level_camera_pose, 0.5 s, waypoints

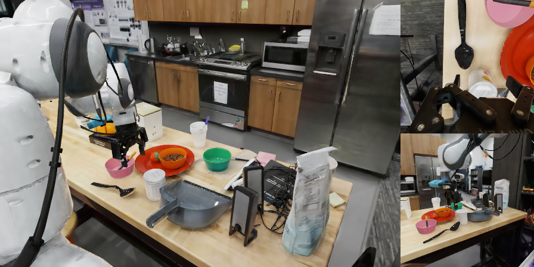R -252 492 794, 5 100 -5, 49 2 87, 88. Camera 623, -1 44 90, 100 3 0
R437623449505600495549502587088

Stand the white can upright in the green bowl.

R460629439500600500551500586088
